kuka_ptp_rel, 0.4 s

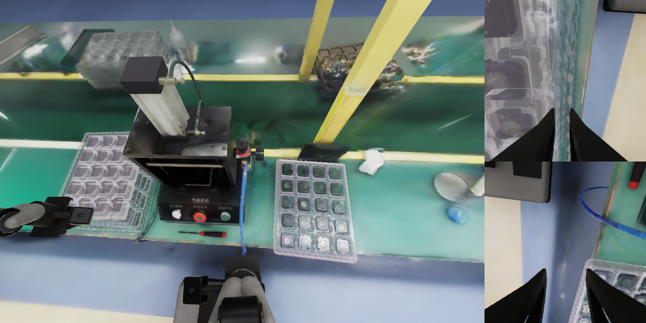R joints -58 69 -80 -140 -10 54 -58, 295 -159 169, -1 1 -100, 99 12 -1, 35. L joints -45 71 -61 -100 -7 20 -59, 409 348 99, 0 -1 -100, -100 -4 0, 12. Camera 350 -176 671, 43 7 -90, 6 -100 -5

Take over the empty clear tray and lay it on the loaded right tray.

R: PTP_REL {A1 -6.91, A2 -9.55, A3 -7.69, A4 2.83, A5 -7.33, A6 -9.63, A7 -4.92}
R: GRIP(35.6)
L: PTP_REL {A1 -2.56, A2 11.24, A3 -3.46, A4 -6.79, A5 -0.97, A6 -10.78, A7 1.39}
L: GRIP(0.0)
